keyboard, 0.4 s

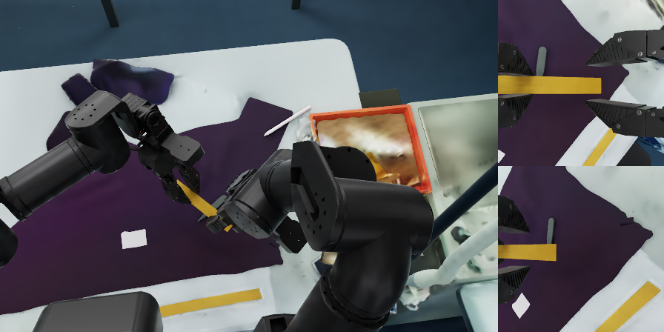R -57 1058 375, -30 92 25, -62 1 -78, 43. L -134 1092 432, 29 93 -23, -62 0 -79, 23. Camera 1212, 0 91 42, 100 0 0

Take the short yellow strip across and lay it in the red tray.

R> a14 f33 w8 e1 x31 L> a1 f1 x11
